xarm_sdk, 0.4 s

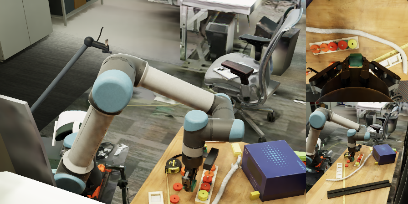R 452 -25 75, -1 0 -100, -14 -99 1, 37. Camera 620 -1011 1064, -25 80 -54, 95 30 0
arm.set_servo_cartesian([452.2, -24.7, 74.6, 179.7, 0.6, -7.8])
arm.set_gripper_position(370)

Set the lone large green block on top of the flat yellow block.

arm.set_servo_cartesian([450.5, -4.1, 101.7, 179.8, 0.3, -7.7])
arm.set_gripper_position(1)
